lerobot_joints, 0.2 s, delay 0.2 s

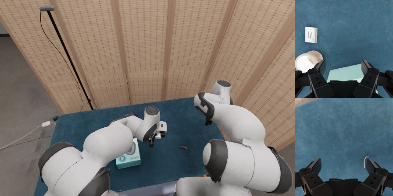R joints -9 -12 -13 -136 -3 125 38, 436 -422 262, 1 1 -100, -98 22 -1, 85. L joints -13 -9 -28 -145 -7 137 15, 341 -43 185, 1 -1 -100, -100 10 -1, 69. Camera -123 10 1106, 68 -4 -73, -6 -100 -1
{"right_j1.pos": -8.9, "right_j2.pos": -12.3, "right_j3.pos": -12.6, "right_j4.pos": -136.3, "right_j5.pos": -2.7, "right_j6.pos": 124.6, "right_j7.pos": 38.3, "right_grip.pos": 100, "left_j1.pos": -12.9, "left_j2.pos": -9.3, "left_j3.pos": -28.2, "left_j4.pos": -144.9, "left_j5.pos": -6.6, "left_j6.pos": 137.1, "left_j7.pos": 14.8, "left_grip.pos": 81}

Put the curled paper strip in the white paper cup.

{"right_j1.pos": -9.6, "right_j2.pos": -6.3, "right_j3.pos": -14.3, "right_j4.pos": -131.2, "right_j5.pos": -2.0, "right_j6.pos": 124.8, "right_j7.pos": 36.3, "right_grip.pos": 100, "left_j1.pos": -14.6, "left_j2.pos": 4.2, "left_j3.pos": -31.2, "left_j4.pos": -136.2, "left_j5.pos": 2.4, "left_j6.pos": 139.8, "left_j7.pos": 4.1, "left_grip.pos": 81}
